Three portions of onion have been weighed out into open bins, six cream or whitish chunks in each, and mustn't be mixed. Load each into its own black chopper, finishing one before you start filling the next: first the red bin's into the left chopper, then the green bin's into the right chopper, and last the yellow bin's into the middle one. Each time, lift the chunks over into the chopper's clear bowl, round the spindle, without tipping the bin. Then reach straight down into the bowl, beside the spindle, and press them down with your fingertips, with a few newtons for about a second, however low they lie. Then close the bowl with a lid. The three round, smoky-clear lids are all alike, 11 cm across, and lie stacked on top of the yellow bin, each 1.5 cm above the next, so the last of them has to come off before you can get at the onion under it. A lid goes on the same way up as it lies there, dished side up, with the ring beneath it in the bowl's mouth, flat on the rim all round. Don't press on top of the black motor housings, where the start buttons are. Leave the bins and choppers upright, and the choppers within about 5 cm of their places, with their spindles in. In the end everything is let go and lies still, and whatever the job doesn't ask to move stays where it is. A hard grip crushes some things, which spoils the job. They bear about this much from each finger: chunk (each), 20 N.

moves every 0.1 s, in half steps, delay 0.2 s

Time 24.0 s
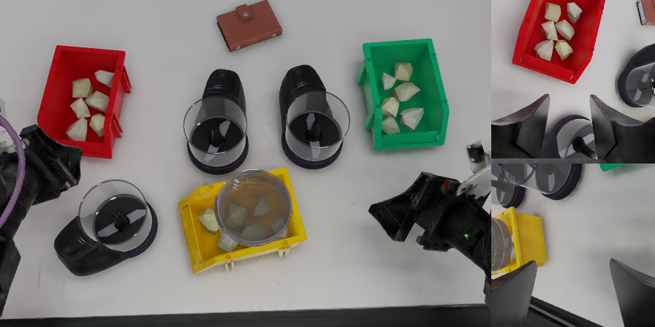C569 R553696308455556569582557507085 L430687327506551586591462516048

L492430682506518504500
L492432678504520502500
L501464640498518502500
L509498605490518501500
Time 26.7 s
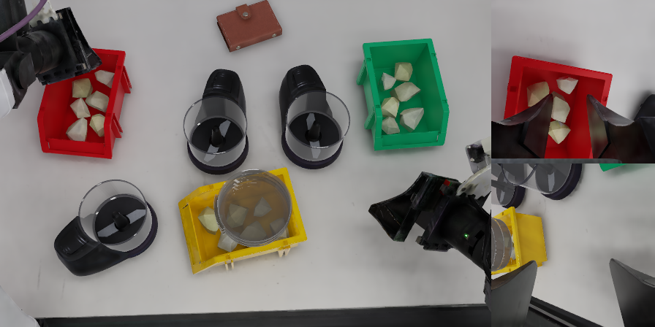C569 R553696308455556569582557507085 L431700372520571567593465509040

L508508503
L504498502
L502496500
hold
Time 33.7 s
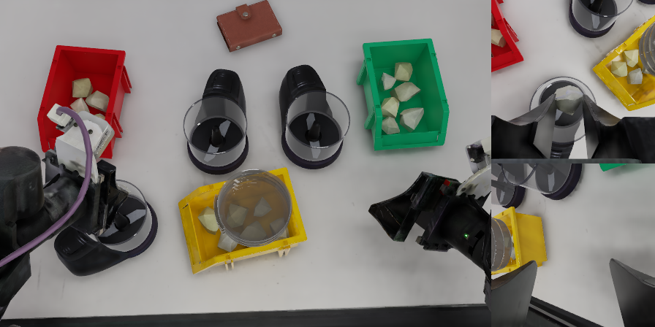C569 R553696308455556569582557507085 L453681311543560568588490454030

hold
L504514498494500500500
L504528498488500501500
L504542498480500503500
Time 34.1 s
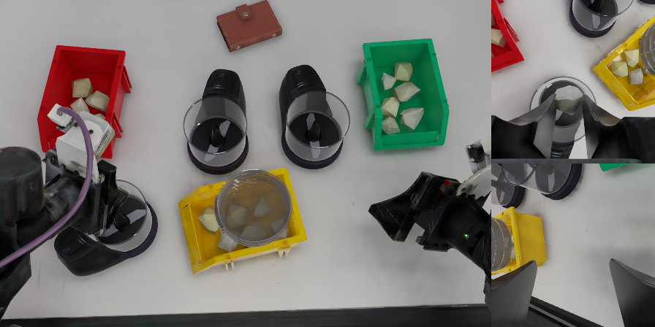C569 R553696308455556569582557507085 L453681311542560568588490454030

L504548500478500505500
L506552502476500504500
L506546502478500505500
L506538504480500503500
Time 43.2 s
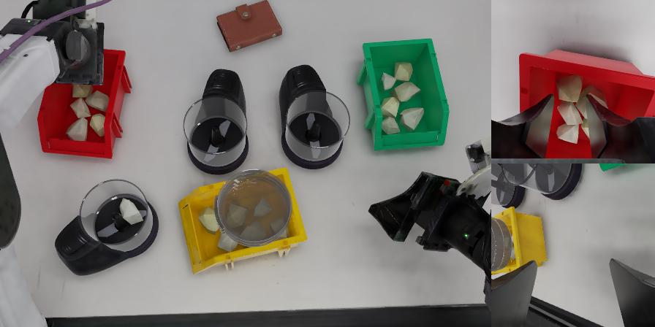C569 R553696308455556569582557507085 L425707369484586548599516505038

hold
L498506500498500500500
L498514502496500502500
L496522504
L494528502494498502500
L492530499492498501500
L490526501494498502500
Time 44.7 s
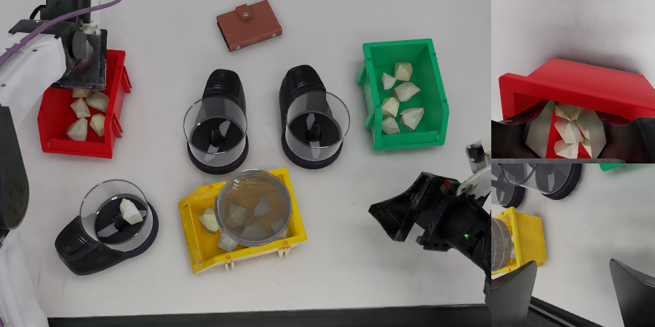C569 R553696308455556569582557507085 L424715370483589543599517505038

L496500496498500500492
L498500496500500500492
L500500496498500500492
L500500496498500500492
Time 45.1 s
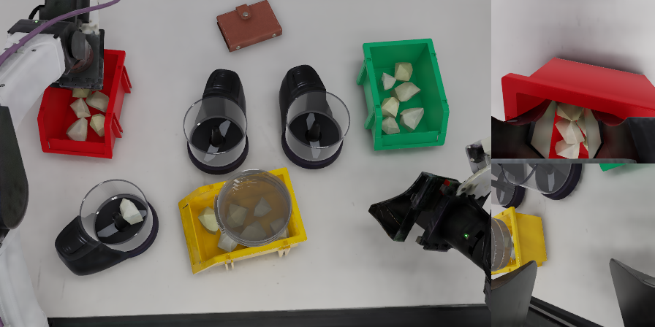C569 R553696308455556569582557507085 L424715370483589543598517505032

L500500496500500500495
L500500496500500500495
L500500496500500500506
L500500496
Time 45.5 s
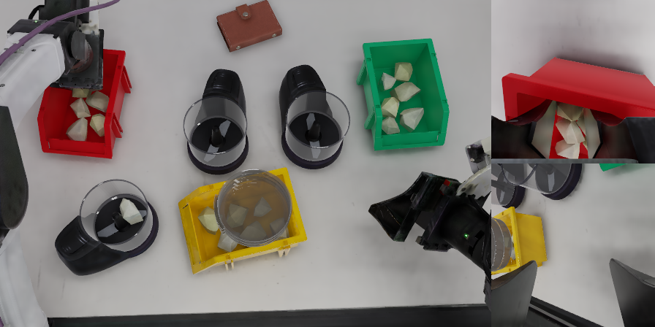C569 R553696308455556569582557507085 L424715370483589543598517505032

hold
L500500496
L500500496
hold
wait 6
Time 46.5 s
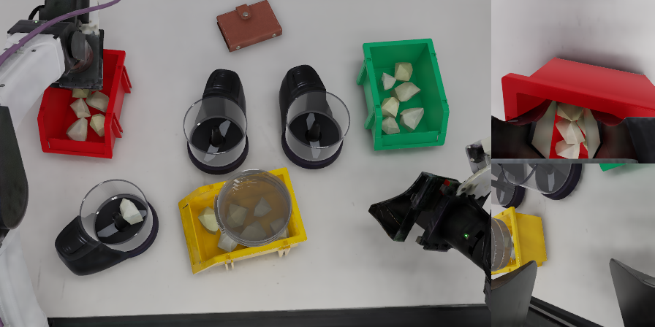C569 R553696308455556569582557507085 L424715370483589543598517505032

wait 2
L504486498
L510474501504502500500
L514444497510504499500
L520414495516504499500
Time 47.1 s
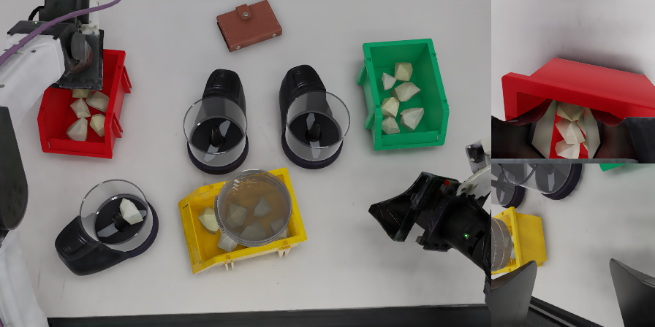C569 R553696308455556569582557507085 L424715370483589543598517505032

L524378496522506499500
L526352500526506498500
L536334468522514497500
L540324434518520495500
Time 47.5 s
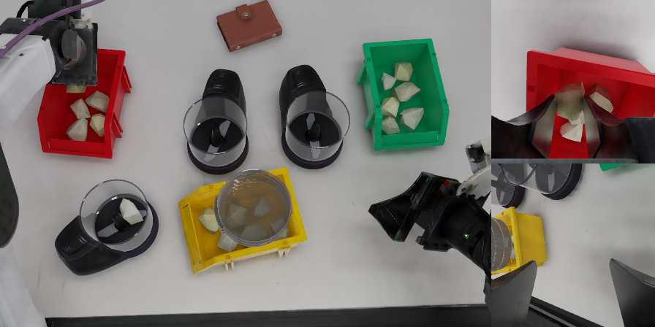C569 R553696308455556569582557507085 L424704368483586548599516506032

L551366389510530495500
L559414356502538494500
L567474332492544495500
L569508332486548495500
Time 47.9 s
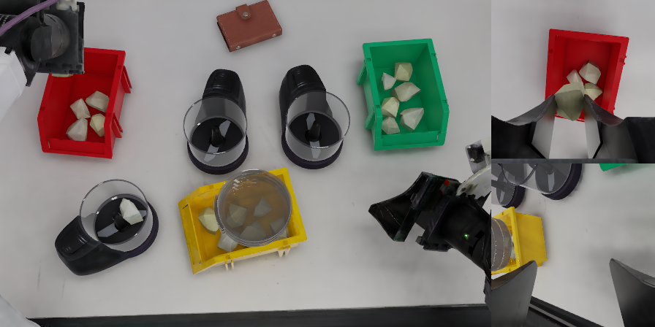C569 R553696308455556569582557507085 L428679358489579560599514500032

L569518340484548495500
L568516342484548493500
L566516348482546495500
L566522350478546495500
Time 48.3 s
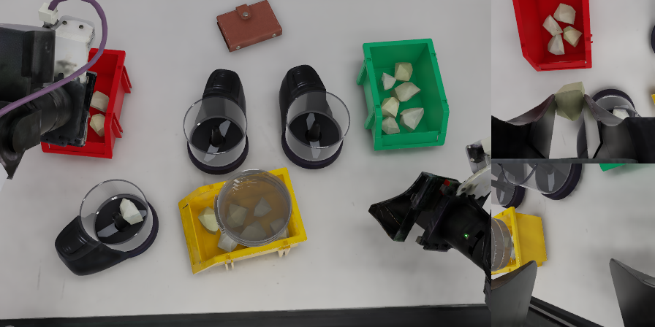C569 R553696308455556569582557507085 L436677331503582557597511479032

L554538375470538500500
L543550399464530504500
L528554438465518508500
L516552465467510508500
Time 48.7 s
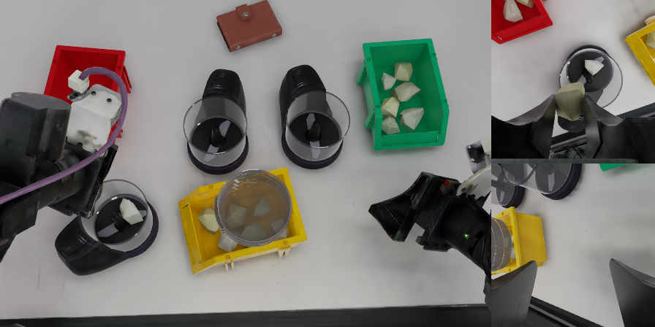C569 R553696308455556569582557507085 L445679309516586549591507458032

L511538487478504507500
L510524497486502503500
L510512499492502499500
L512508499494502500500
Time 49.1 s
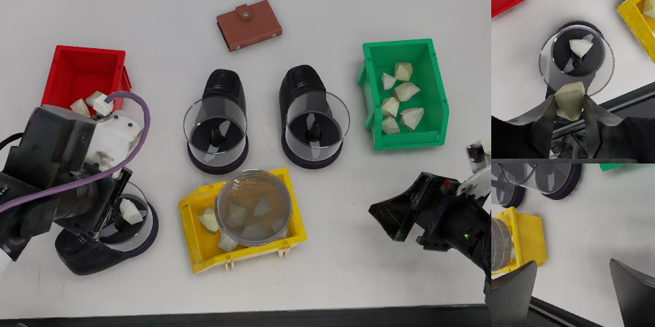C569 R553696308455556569582557507085 L446685303515592537588505453032

L512508499494502500500
L510508499494500500500
L510506499
L508504501
L506500500
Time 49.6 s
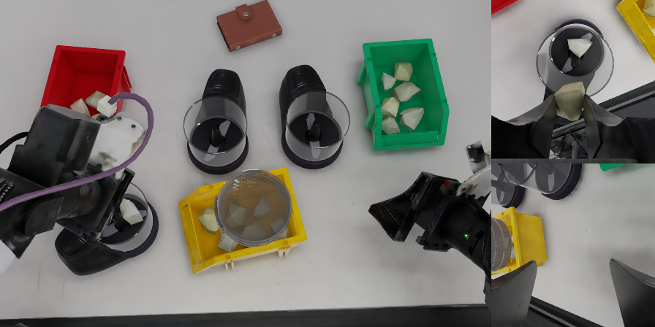C569 R553696308455556569582557507085 L447686303515592536588505452032

L504496502
L502494502
L502494502
L500494502
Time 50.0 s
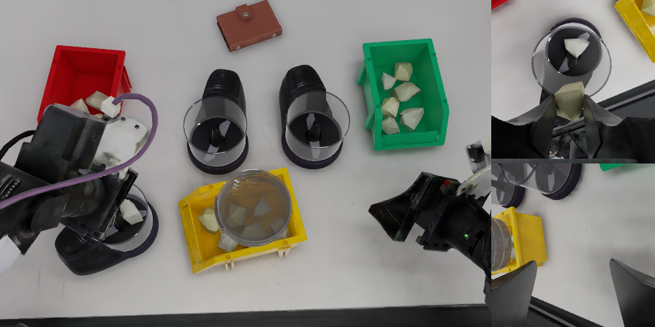C569 R553696308455556569582557507085 L447687303515593534588504452032

L500494502
L500494504
L502494504
L502494504
L500508504496500502500
L500522506490500505500
L500534506484500507500
L500542504479500509500
L498540502481500509500
L498536502482500507500
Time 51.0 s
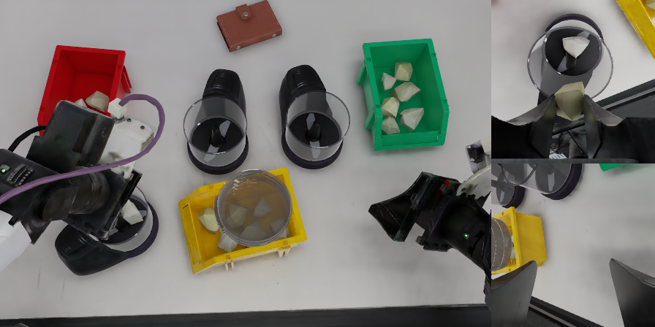C569 R553696308455556569582557507085 L448691302512595527588503452032

L498534502484500507500
L498536502484500507500
L498536504484500507500
L498536506484500507500
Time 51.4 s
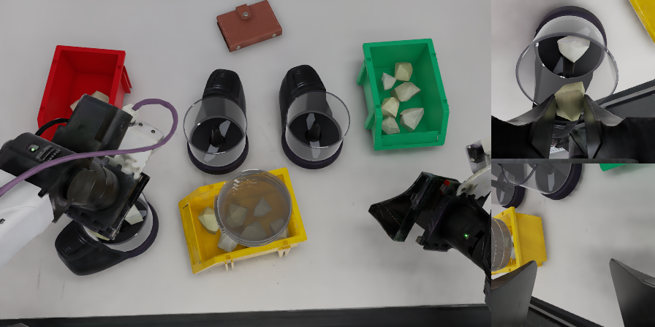C569 R553696308455556569582557507085 L448697302507598516588501452032

L499534508484500507500
L499534508484500507500
L499530508486500505500
L498528506488500505500
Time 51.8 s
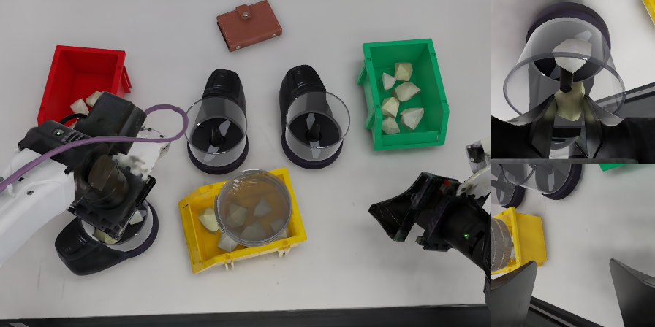C569 R553696308455556569582557507085 L448703301503600506587500452032

L498518506494500504500
L498508506
L496502506500500500514
L496500506500500500508
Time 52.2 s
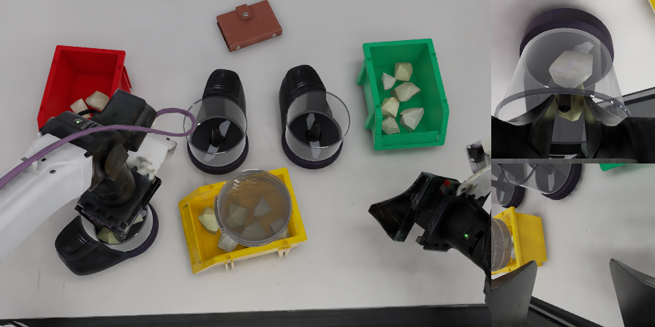C569 R553696308455556569582557507085 L448707301500600499587500452032

L498500506500500500506
L496502502
L496502500
L496500500
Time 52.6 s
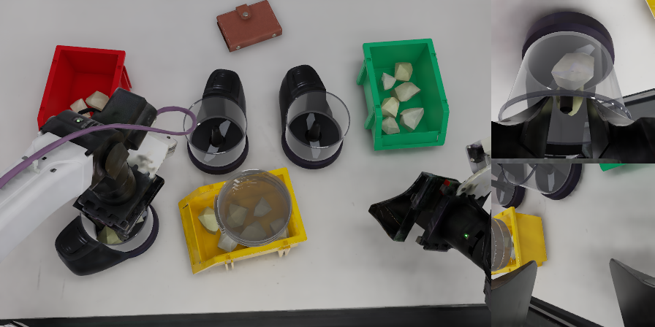C569 R553696308455556569582557507085 L448707302500600500587500451040

L496500500
hold
hold
hold
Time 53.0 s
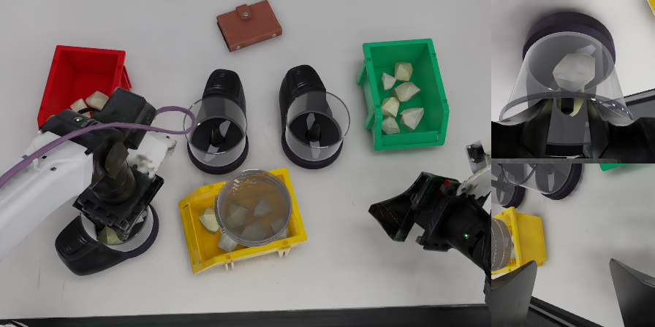C569 R553696308455556569582557507085 L448707302500600499588500452040

hold
L500484500508500497500
L502466502516500493500
L504436504531500486500
L504408504545500481500
L493388518551496481500
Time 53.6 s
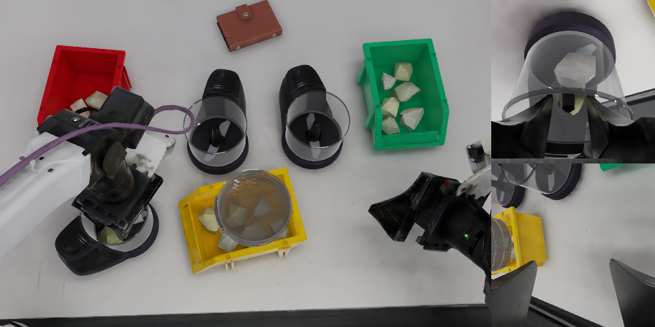C569 R553696308455556569582557507085 L448705303501600502587500451040

L480384531551490483500
L457422579545474493511
L438454628542462499511
L429480664544454505508
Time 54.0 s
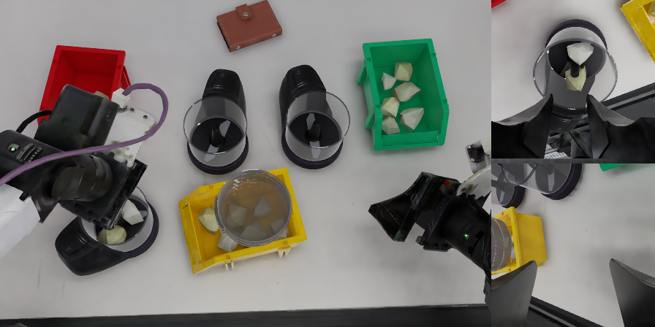C569 R553696308455556569582557507085 L447688307512595528589503454041

L428486684548452507500
L431478694554452507500
L431466700560450506500
L444496659542458507500
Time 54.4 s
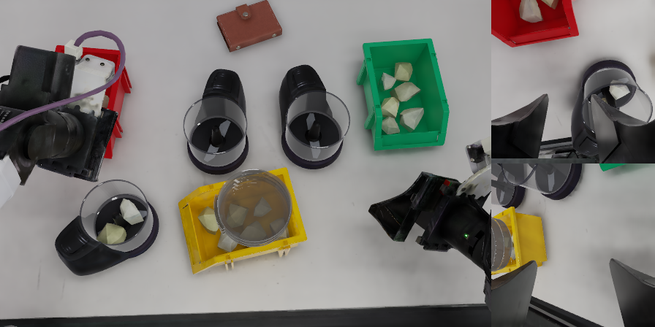C569 R553696308455556569582557507085 L436687326502591542596509475051

L458530616524468506500
L476542567508478505500
L485536539504486504500
L490508529510488503500
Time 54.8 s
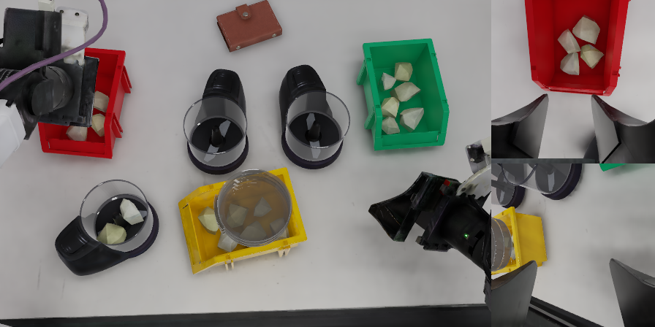C569 R553696308455556569582557507085 L428691345491585551599515493051

L492486528514490501500
L494480528516492501500
L494480524514492501500
L494482524514492501500
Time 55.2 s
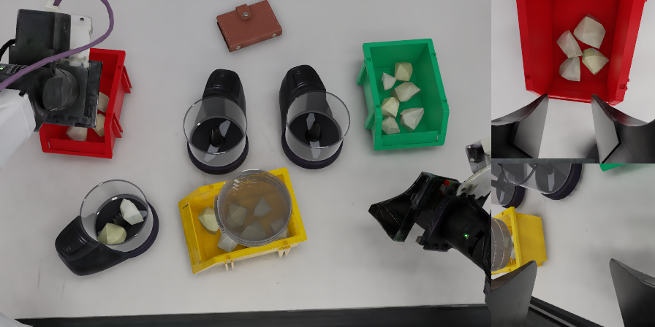C569 R553696308455556569582557507085 L428697347489587548599515494051

L494482524514492501500
L495484520512494501500
L497486516510496501500
L497490508506498500500
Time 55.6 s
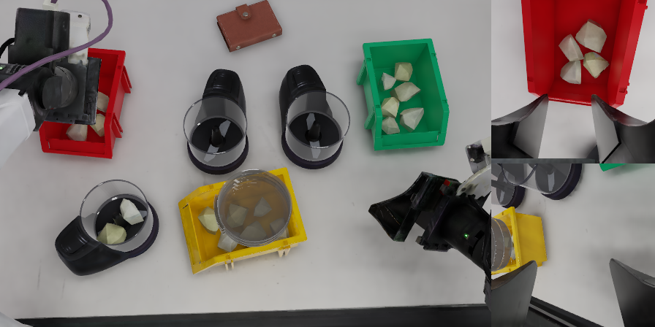C569 R553696308455556569582557507085 L427696348488586550599515497051

L498492504
L500494500
L500496498
L500496498
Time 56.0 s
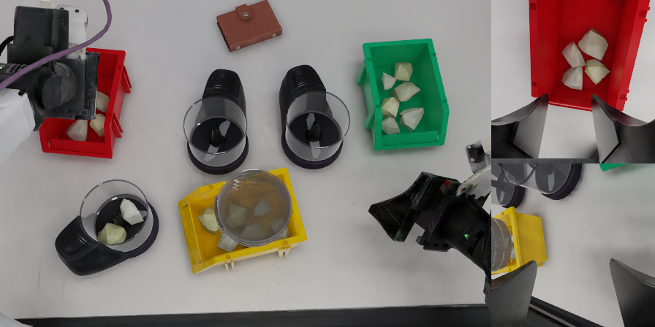C569 R553696308455556569582557507085 L427695350487584553599516499051

hold
hold
hold
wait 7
L500502498
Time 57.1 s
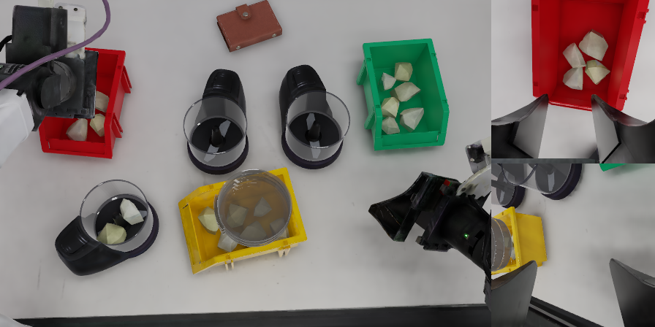C569 R553696308455556569582557507085 L427694350487584553599516499051

L500516500494500502495
L498532500490500501495
L496554502484500501492
L494580502478498503500
L490596497472498502500
L490596493472498502500
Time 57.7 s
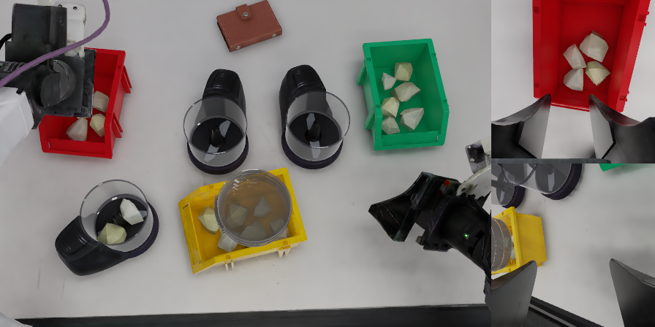C569 R553696308455556569582557507085 L426695351487584552599516499044

L490576493478498503500
L494558496484500501500
L496550496486500501500
L496550496486500501500
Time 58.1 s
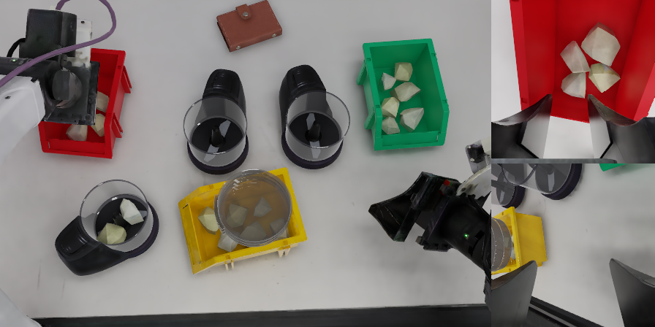C569 R553696308455556569582557507085 L425706350485589542599517499042

L496552494486500501500
L497554492484500501500
L497552490486500501500
L497550492486500501500
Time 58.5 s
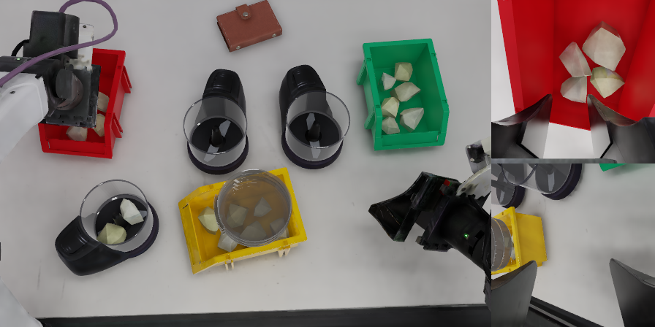C569 R553696308455556569582557507085 L424710350485591539599517499042

L497542492488500501500
L498536494490500501500
L498530494492500501500
L500526494492500499500
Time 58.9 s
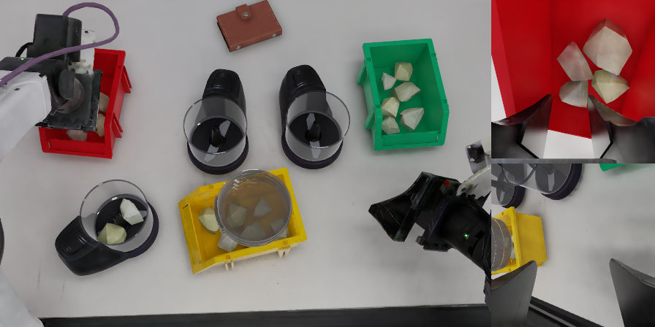C569 R553696308455556569582557507085 L423713349484592536598517499042

L500526494492500499495
L500526494492500501495
L501526492492500501492
L501518492494500500492
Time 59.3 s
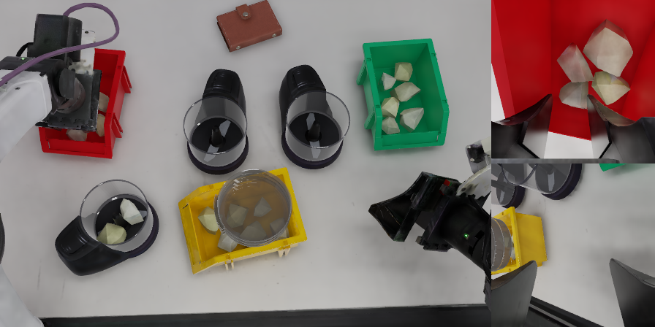C569 R553696308455556569582557507085 L423714349484592535598517499039

L500508496498500500492
L500502498500500500492
L500502496500502500495
L500502498500500500495
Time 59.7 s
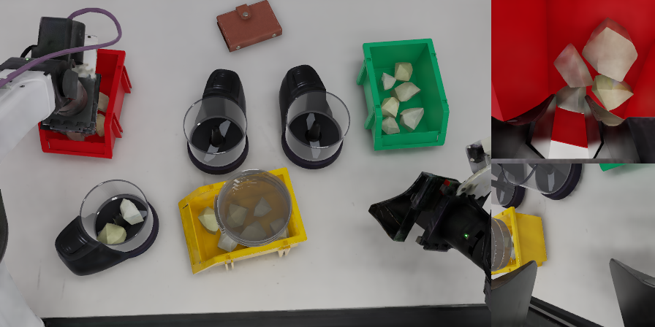C569 R553696308455556569582557507085 L423716349484593533598518498033

L500502498500500500506
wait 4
L504490502502502500500
L508480507506502500500
L513454511512504499500
L517428515520506499500
L523394518528506498500
L527364518536508496500
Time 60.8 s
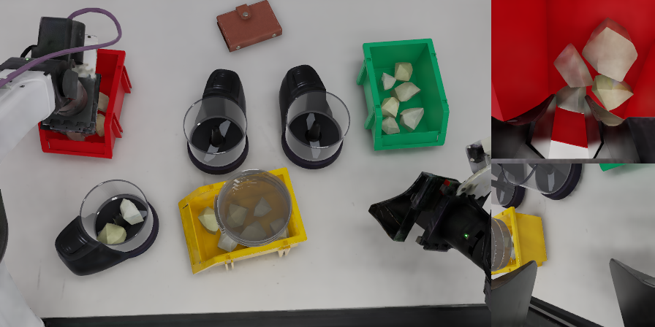C569 R553696308455556569582557507085 L423716349484593533598518498033

L528328506534504496500
L527306490526498498500
L534336446525466492500
L542370411529436486500
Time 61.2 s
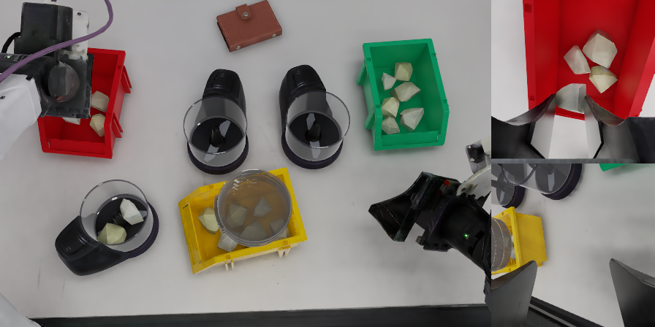C569 R553696308455556569582557507085 L425698352486587547599516500033

L547430367531414478500
L546472349532402474500
L536498352540400471500
L531500364552400467500
